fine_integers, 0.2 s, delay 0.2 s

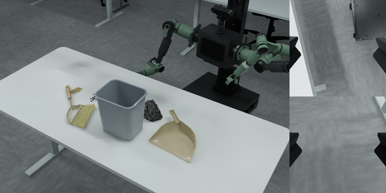R 735 -431 -419, 75 1 -66, 0 -100 -1, 75. L 473 376 129, -6 -49 -87, -99 12 1, 75. Base. Head 0 17. Camera 2168 1252 1357, -58 -55 -59, -69 73 0
73537,-43104,-41872,-28572,80,-12822,7540,47303,37556,12931,18068,-20289,4673,7540,0,0,0,-2,2988

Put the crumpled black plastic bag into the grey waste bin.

73539,-43093,-41879,-28591,50,-12796,7540,47293,37563,12921,18083,-20294,4649,7540,1887,791,-405,0,2983
